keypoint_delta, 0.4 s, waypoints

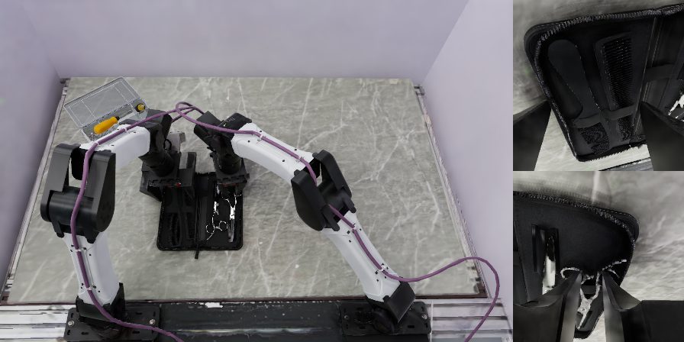R -33 940 498, -4 99 11, 97 1 22, 21. L -178 936 482, 24 97 7, 97 -23 -3, 88. Camera 960, 3 86 51, 100 -4 0

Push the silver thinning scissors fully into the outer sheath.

R501499490522501500498499493 L506504500512494500505502505
